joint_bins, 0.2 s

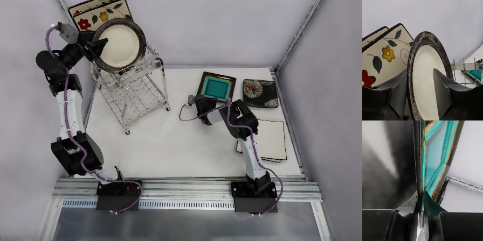R joints 31 133 71 27 41 -66, 505 -164 19, 87 -25 -43, 42 -10 90, 6. L joints 22 88 85 38 60 -15, 432 317 502, 72 -65 25, -58 -76 -29, 38. Camera -171 15 969, 49 1 -87, 2 -100 -1

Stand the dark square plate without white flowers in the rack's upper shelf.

128 127 128 127 128 128 0 131 126 125 131 130 125 108
